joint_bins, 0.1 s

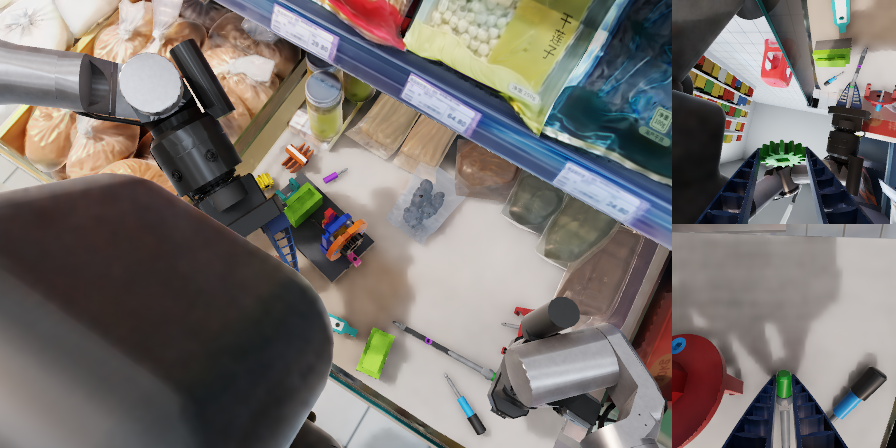R joints -33 -71 55 -106 -61 68 43, 287 -307 15, 0 -3 -100, -100 -6 0, 14. L joints -44 70 -56 -117 133 55 -19, 198 29 227, -36 -80 -48, 93 -27 -26, 43. Camera 112 -112 886, 28 18 -94, 54 -84 0

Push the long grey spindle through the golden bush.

128 128 128 128 128 128 128 0 131 126 133 126 122 128 150 0
